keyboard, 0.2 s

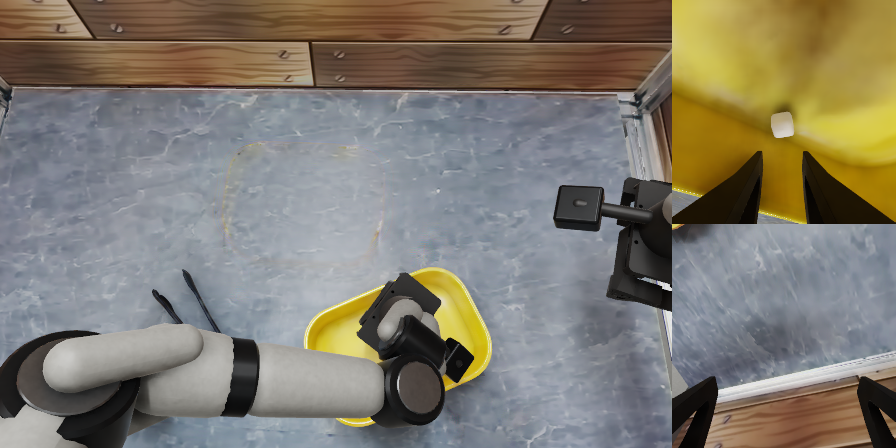R 315 570 157, 0 100 -1, 31 1 95, 89. L 45 723 121, -20 95 24, -61 8 -79, 25. Camera 777, -3 94 33, 100 3 0

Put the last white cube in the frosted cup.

L> d2 f3 w1 z2
